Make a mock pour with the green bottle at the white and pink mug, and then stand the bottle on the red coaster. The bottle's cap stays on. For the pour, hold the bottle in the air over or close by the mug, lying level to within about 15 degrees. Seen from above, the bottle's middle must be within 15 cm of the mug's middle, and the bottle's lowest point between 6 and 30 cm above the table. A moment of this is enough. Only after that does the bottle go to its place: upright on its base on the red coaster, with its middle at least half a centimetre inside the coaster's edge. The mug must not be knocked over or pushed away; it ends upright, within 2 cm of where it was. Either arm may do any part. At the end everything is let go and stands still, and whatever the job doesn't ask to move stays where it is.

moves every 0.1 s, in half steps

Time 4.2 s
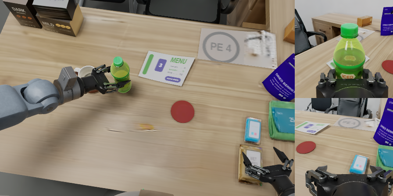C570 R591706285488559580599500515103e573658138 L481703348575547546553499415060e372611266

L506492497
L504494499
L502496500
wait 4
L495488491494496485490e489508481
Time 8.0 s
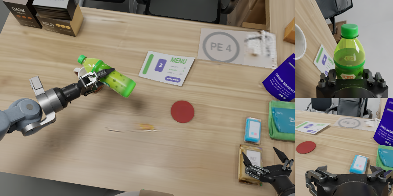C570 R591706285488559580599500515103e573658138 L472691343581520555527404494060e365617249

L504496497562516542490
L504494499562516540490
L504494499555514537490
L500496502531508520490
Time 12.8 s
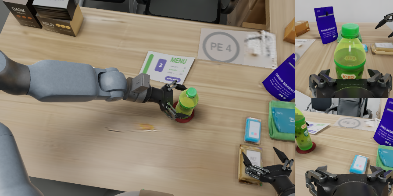C570 R591706285488559580599500515103e573658138 L540709322588547496496499400094e405616302

L456474502498502498500e445508467
L420452505e405512436
L396446510e389512412
L402448503500498498500e401510410
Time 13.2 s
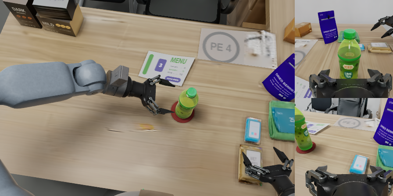C570 R591706285488559580599500515103e573658138 L523700324588547495495499400094e390617290

L433466499e437506436
L473484496e474502471
L497496494
hold
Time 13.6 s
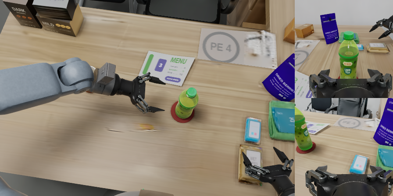C570 R591706285488559580599500515103e573658138 L517697324589546496496499400094e383618284

hold
hold
hold
hold
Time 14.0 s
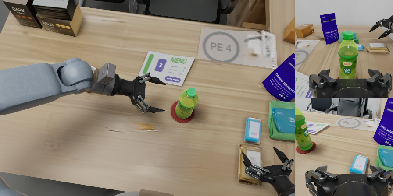C570 R591706285488559580599500515103e573658138 L517697324589546496496499400094e383618284

hold
hold
hold
hold
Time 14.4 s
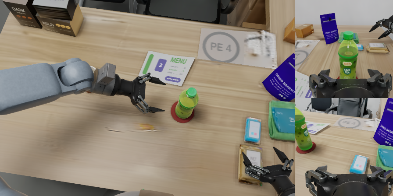C570 R591706285488559580599500515103e573658138 L517697324589546496496499400094e383618284

hold
hold
hold
hold
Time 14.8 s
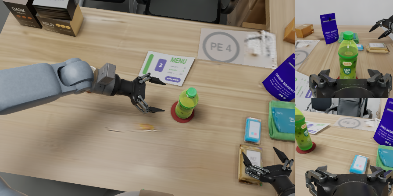C570 R591706285488559580599500515103e573658138 L517697324589546496496499400094e383618284

done
